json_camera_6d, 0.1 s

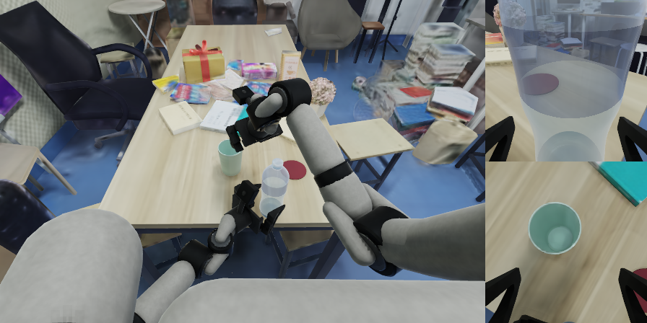R 13 -64 662, -29 22 93, 86 -37 35, 90. L 74 98 655, 76 -40 51, 65 55 -53, 89. Base. Camera 606, 0 -70 -71
{"right": {"position": [0.013, -0.064, 0.662], "rotation": [-0.422, -0.902, 0.086, 0.860, -0.369, 0.353], "gripper": 0.090}, "left": {"position": [0.074, 0.098, 0.655], "rotation": [0.065, -0.732, -0.678, 0.647, 0.549, -0.530], "gripper": 0.089}, "base": [0.000, 0.000, 0.000]}

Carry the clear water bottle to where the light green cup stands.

{"right": {"position": [0.005, -0.053, 0.671], "rotation": [-0.430, -0.896, 0.107, 0.858, -0.369, 0.359], "gripper": 0.089}, "left": {"position": [0.077, 0.096, 0.657], "rotation": [0.065, -0.732, -0.679, 0.647, 0.549, -0.530], "gripper": 0.089}, "base": [0.000, 0.000, 0.000]}
